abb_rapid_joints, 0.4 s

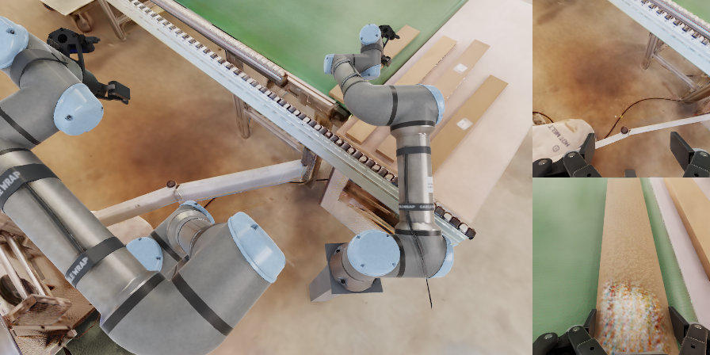R joints -92 -157 -46 -36 64 36, 950 -595 42, 44 -46 -77, -72 -69 0, 82. L joints -44 -53 -111 -87 71 41, 367 368 423, 46 1 -89, 2 -100 0, 88. Camera -166 -24 962, 48 -1 -88, -4 -100 -1
T_ROB_R: MoveAbsJ [-92.2,-156.7,-46.0,-36.4,63.8,36.0], vmax, fine, tool0;
T_ROB_R: g_MoveTo 82.0;
T_ROB_L: MoveAbsJ [-43.6,-52.8,-110.8,-86.7,71.1,41.3], vmax, fine, tool0;
T_ROB_L: g_MoveTo 87.6;

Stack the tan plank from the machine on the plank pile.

T_ROB_R: MoveAbsJ [-92.3,-154.6,-45.5,-38.9,64.0,35.7], vmax, fine, tool0;
T_ROB_R: g_MoveTo 42.2;
